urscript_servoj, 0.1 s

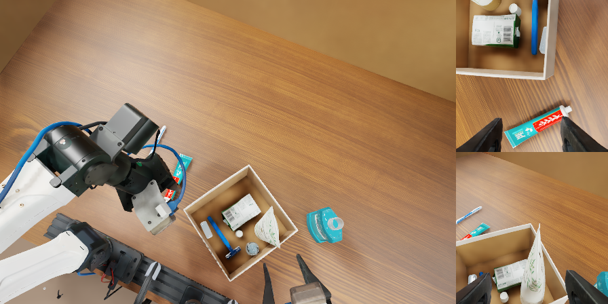R joints 56 13 34 -43 18 3, 148 -123 252, 75 55 -36, 61 -79 7, 54. L joints -15 66 56 -70 25 103, 181 130 169, 4 -45 -89, -87 42 -25, 44. Camera 146 -21 778, 26 12 -96, 42 -91 0
servoj([0.9857, 0.2185, 0.5878, -0.7495, 0.3194, 0.0554]) # right
rq_move(112) # right
servoj([-0.2691, 1.1553, 0.9817, -1.2287, 0.4300, 1.7946]) # left
rq_move(140) # left

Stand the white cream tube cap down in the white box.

servoj([1.0248, 0.2686, 0.6669, -0.8168, 0.4499, 0.0942]) # right
rq_move(109) # right
rq_move(138) # left
